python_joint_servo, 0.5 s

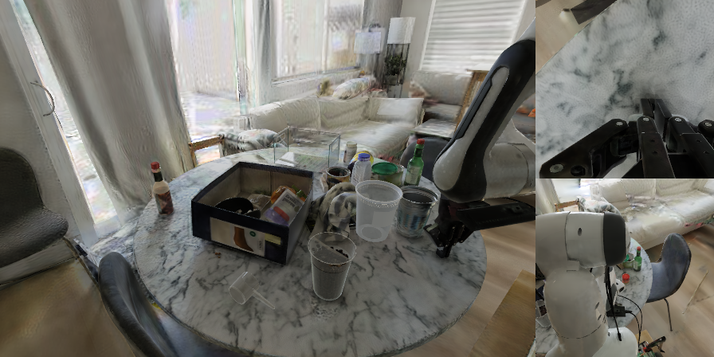R joints -8 4 -18 -168 9 173 -7, 283 -156 15, -1 -1 -100, 46 89 -1, 10. Camera 120 511 510, 71 -54 -46, -62 -78 -3
arm.servo_j([-0.133, 0.077, -0.315, -2.941, 0.149, 3.024, -0.130])
arm.gripper.move(0.010)

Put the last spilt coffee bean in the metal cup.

arm.servo_j([-0.168, -0.354, -0.364, -2.870, -0.217, 2.537, 0.133])
arm.gripper.move(0.000)
